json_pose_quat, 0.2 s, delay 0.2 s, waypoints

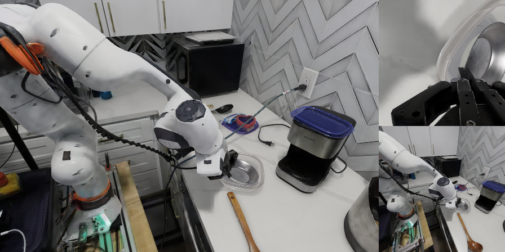R 437 -207 56, 45 4 -89, 89 9 45, 2. Camera 119 -564 582, 36 74 -57, 90 -44 -2
{"arm": {"position": [0.437, -0.207, 0.056], "rotation": [0.157, 0.652, 0.722, 0.170], "gripper": 0.002}}

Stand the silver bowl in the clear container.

{"arm": {"position": [0.437, -0.206, 0.056], "rotation": [0.156, 0.653, 0.722, 0.170], "gripper": 0.013}}
